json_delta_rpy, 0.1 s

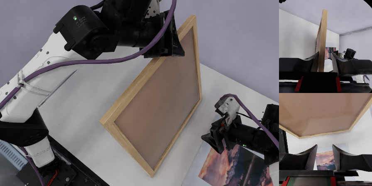R 396 -108 182, 10 76 -64, 98 -19 -6, 58. L 453 100 376, 77 -38 -52, 4 -78 63, 46. Camera 137 -6 756, 37 26 -89, 57 -82 0

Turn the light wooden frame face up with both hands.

{"right": {"position": {"x": 1.0, "y": 0.0, "z": -12.4}, "rotation": {"roll": -1.6, "pitch": -1.1, "yaw": 1.9}}, "left": {"position": {"x": -0.1, "y": 3.4, "z": -2.0}, "rotation": {"roll": 1.5, "pitch": 0.0, "yaw": 0.1}, "grip": 0.48}}
